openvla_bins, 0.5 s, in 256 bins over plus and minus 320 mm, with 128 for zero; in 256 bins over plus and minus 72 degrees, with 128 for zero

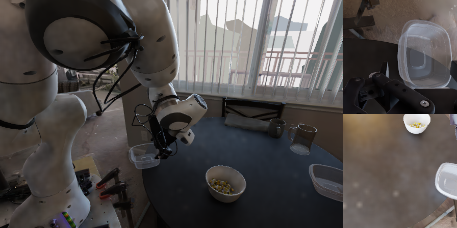R -80 164 801, -54 61 59, -26 -78 57, 87. Camera 624, -1 -91 -42

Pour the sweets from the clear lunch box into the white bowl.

done
